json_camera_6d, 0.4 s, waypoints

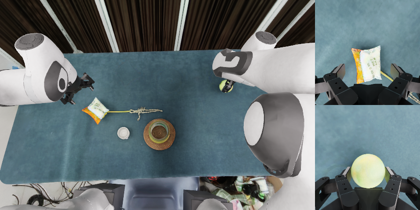R 353 -102 855, -1 36 93, -50 80 -32, 61. L -325 -41 728, -1 37 93, 72 -64 26, 85. Camera 818, 0 -37 -93
{"right": {"position": [0.353, -0.102, 0.855], "rotation": [0.863, 0.473, -0.177, -0.504, 0.802, -0.319], "gripper": 0.061}, "left": {"position": [-0.325, -0.041, 0.728], "rotation": [-0.691, -0.674, 0.261, 0.723, -0.641, 0.259], "gripper": 0.085}}

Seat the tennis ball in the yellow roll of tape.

{"right": {"position": [0.293, -0.082, 0.772], "rotation": [0.868, 0.460, -0.184, -0.496, 0.804, -0.328], "gripper": 0.021}, "left": {"position": [-0.325, -0.042, 0.728], "rotation": [-0.690, -0.674, 0.264, 0.724, -0.637, 0.266], "gripper": 0.085}}
